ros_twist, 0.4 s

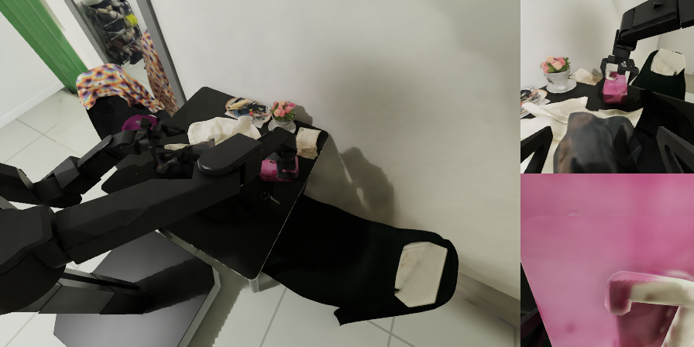R 609 -419 57, 15 4 -99, 87 47 15, 100. L 441 -79 187, 54 -84 -9, -84 -54 0, 96. Camera 129 -572 805, 46 25 -85, 48 -88 0

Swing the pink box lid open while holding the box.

right_twist: {linear: {x: 0.005, y: 0.007, z: -0.003}, angular: {x: 0.00, y: 0.00, z: 0.01}}
right_gripper: {position: 0.099}
left_twist: {linear: {x: 0.000, y: 0.000, z: 0.000}, angular: {x: 0.00, y: 0.00, z: 0.00}}
left_gripper: {position: 0.096}
